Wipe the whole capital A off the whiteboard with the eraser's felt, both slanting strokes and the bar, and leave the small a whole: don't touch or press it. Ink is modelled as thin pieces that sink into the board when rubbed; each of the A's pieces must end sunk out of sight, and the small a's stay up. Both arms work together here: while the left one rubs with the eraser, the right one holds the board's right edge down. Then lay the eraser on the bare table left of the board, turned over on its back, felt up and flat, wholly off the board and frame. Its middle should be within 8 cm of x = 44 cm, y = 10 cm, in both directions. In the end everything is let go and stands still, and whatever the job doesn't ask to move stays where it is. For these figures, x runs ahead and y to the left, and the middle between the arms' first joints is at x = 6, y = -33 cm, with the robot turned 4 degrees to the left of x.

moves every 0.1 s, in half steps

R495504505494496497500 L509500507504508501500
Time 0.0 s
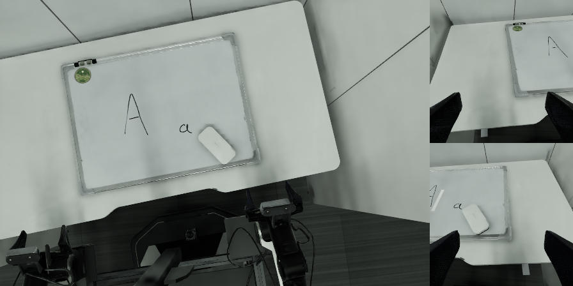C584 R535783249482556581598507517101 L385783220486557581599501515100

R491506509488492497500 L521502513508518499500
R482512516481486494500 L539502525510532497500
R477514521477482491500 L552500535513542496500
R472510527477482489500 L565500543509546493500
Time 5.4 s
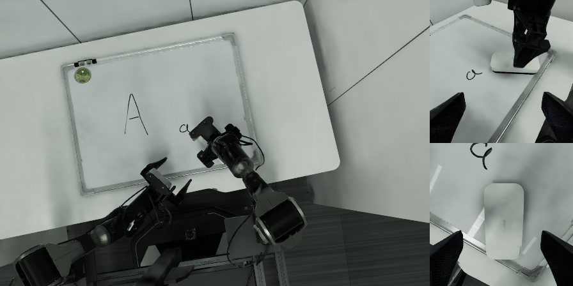C584 R501820282489599511573501569091 L473810262554554564577499436091

R485520520493500495495
R485536522491502491500
R488546515489502489500
R495538505489502491500
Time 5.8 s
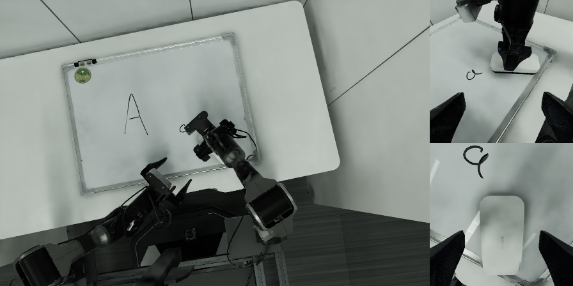C584 R498826286493599507573500569088 L473810262554554564577499436091

R500534502493502493500
R500530500
R500528500
R500522500
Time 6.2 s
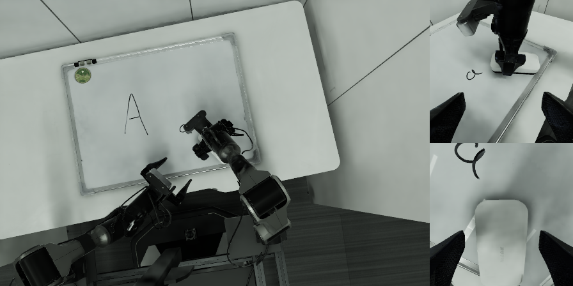C584 R498830286495600505573500568088 L473810262554554564577499436091

R502520498
R505522495
R505524493
R507524491
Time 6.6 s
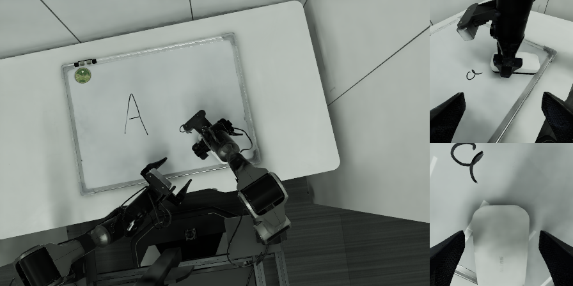C584 R497833287494600506573500568088 L473810262554554564577499436091

R507522489
R507516489
R507510491
R507508491
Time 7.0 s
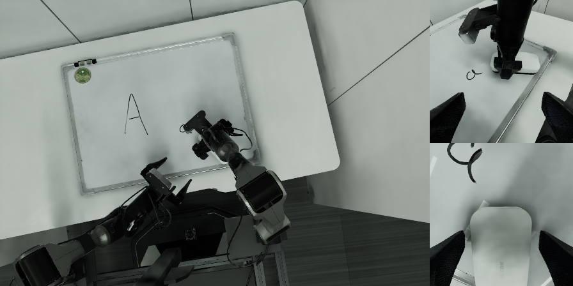C584 R497834287494600506573500568088 L473810262554554564577499436091

R507506491
R507506491
R507506491
R507504491
R505502495
R502502496
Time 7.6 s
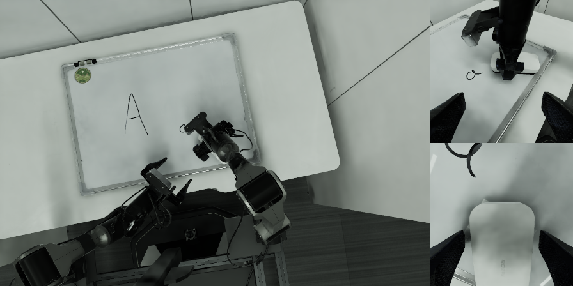C584 R498835286495600505573500568088 L473810262554554564577499436091

hold
hold
hold
hold
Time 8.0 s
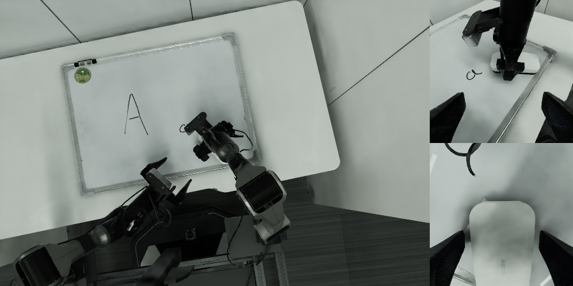C584 R498835286495600505573500568088 L473810262554554564577499436091

R500498502500500500460
R500498502500500500460
R500498502500500500470
R500498500500500500487
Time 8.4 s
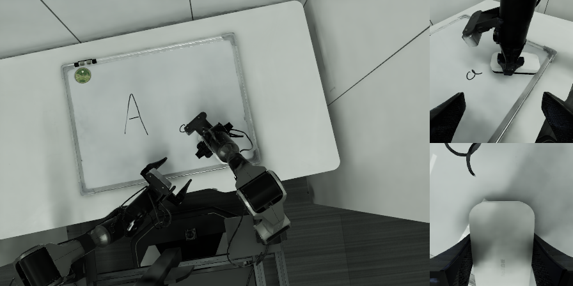C584 R498835286495600505573500568057 L473810262554554564577499436091

R500498500500500500488
R500498500500500500488
R500500500
R500500500
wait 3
R498486500500506500490
R498474500500514500490
R496468499500530502490
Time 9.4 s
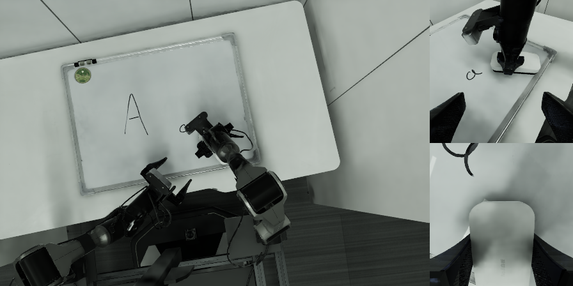C584 R499834285496600505577500564056 L473810262554554564577499436091

R494466501500540502490
R490470499500546502490
R490472499500548502490
R488472498502550502490
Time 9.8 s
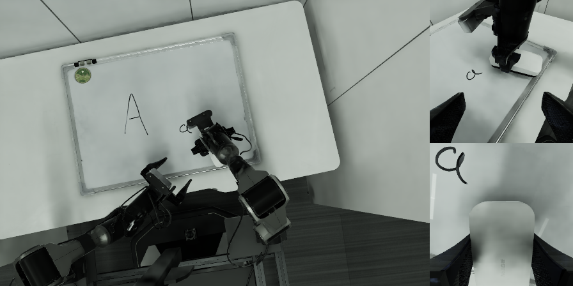C584 R498831285497600505590501543056 L473810262554554564577499436091

R488472498502550502490
R486472496502550502490
R486474496500550502490
R485476494500550502490
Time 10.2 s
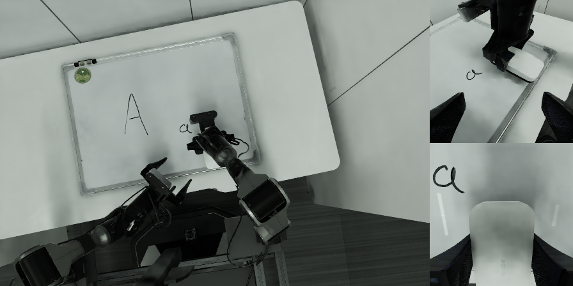C584 R496828284498600506599501516056 L473810262554554564577499436091

R485476494500550502490
R485478494502550502490
R485478494502550502490
R483478492502550502490
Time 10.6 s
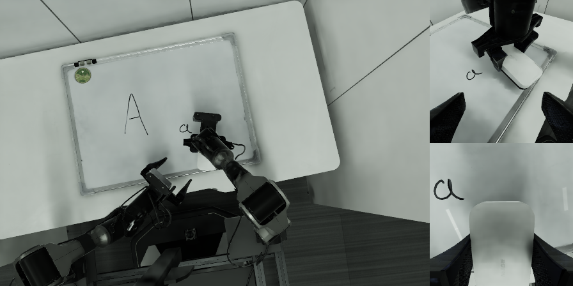C584 R494826282500600506599501488056 L473810262554554564577499436091

R483480492500550502490
R481480492500550502490
R483480492500550502490
R487484494502534500490
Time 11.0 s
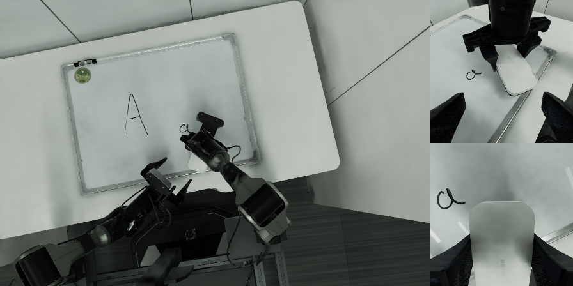C584 R492824281501600505592501461056 L473810262554554564577499436091

R489484495502534500490
R487482494502538500490
R487478494500546502490
R489476495500550502490
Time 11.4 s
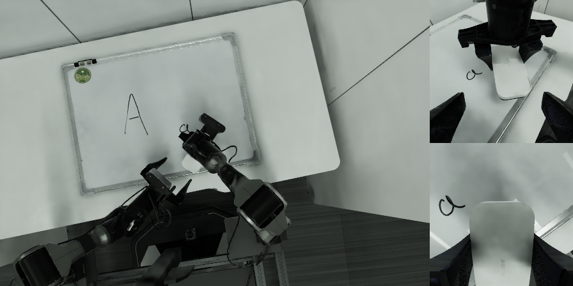C584 R490823280503600505582501442056 L473810262554554564577499436091

R492480497500534502490
R494484497500518502490
R496488499
R496490499
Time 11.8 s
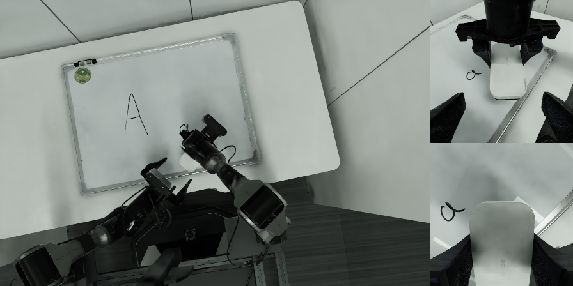C584 R490822279503600505575501434056 L473810262554554564577499436091

R496490499
R496490499
R496492499
R496496499
hold
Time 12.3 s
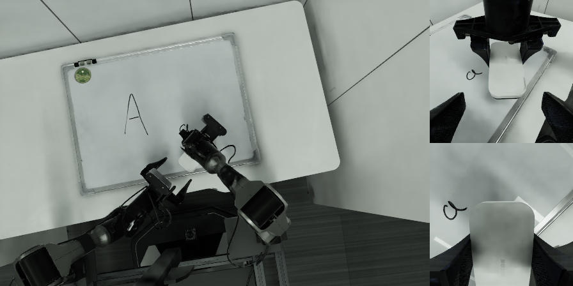C584 R489820280503600505575501434056 L473810262554554564577499436091

hold
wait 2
L514508514
L529518526
L538524535498498500494
